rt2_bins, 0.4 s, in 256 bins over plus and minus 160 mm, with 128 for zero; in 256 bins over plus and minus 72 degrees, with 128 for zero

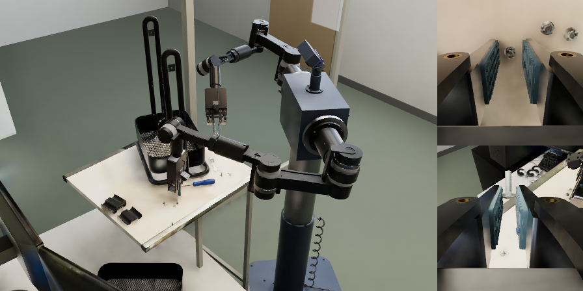R 377 -39 208, 5 81 -58, 100 -7 -1, 11. L 559 103 18, 5 -4 -100, 47 88 -1, 20. Camera 539 1559 1251, -9 -82 -56, -99 10 0

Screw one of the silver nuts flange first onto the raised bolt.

0 128 128 128 128 128 128 255 128 128 127 128 128 128 189
